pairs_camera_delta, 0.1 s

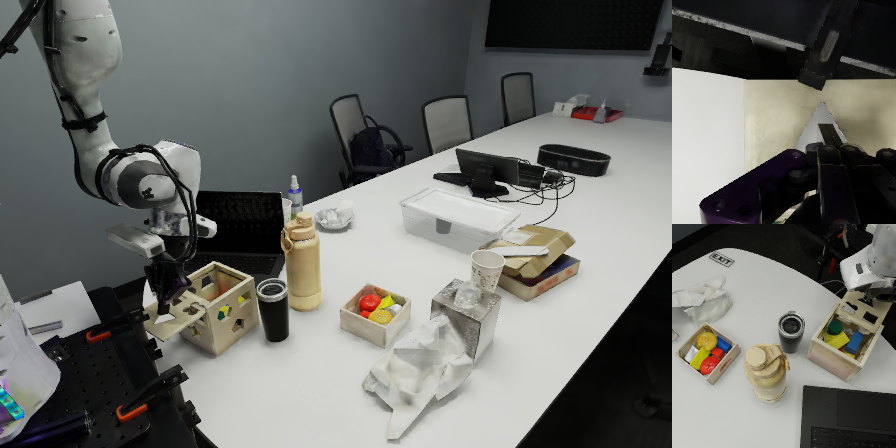R -363 178 830, -17 97 18, -82 -24 51, 0. Camera 675, -2 -89 -45

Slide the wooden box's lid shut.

position x=+0 y=+20 z=+9 rotation rx=-0.4 ry=-0.2 rz=+0.1
